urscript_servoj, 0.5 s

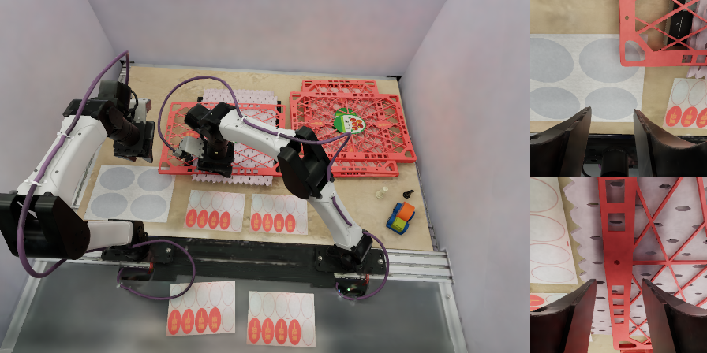R joints 56 133 117 -66 -5 -36, 260 75 62, -1 17 -99, 100 4 0, 47. L joints 0 71 61 -62 0 0, 231 304 154, 32 0 -95, -1 -100 0, 44. Camera -180 -47 867, 46 0 -89, 5 -100 2
servoj([0.9767, 2.3246, 2.0428, -1.1466, -0.0922, -0.6341]) # right
rq_move(120) # right
servoj([-0.0027, 1.2356, 1.0686, -1.0746, 0.0011, 0.0023]) # left
rq_move(128) # left

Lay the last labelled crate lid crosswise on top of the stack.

servoj([0.9770, 2.3334, 2.0288, -1.1225, -0.0911, -0.6284]) # right
rq_move(117) # right
rq_move(129) # left
